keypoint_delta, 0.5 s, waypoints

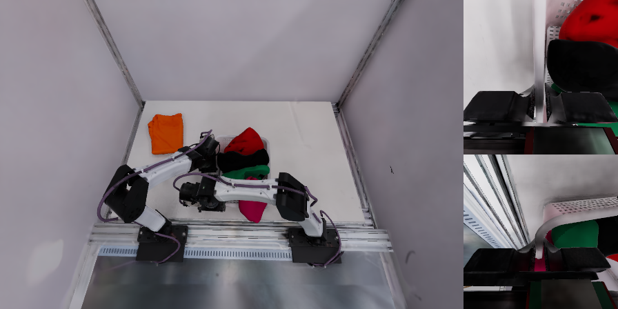R -52 871 298, -1 98 19, 6 -19 98, 16. L -99 883 468, 16 86 48, 99 -17 -4, 16. Camera 970, -1 85 52, 100 2 0

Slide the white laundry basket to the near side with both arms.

R499503496509508469506492538 L495499501528498501449503504
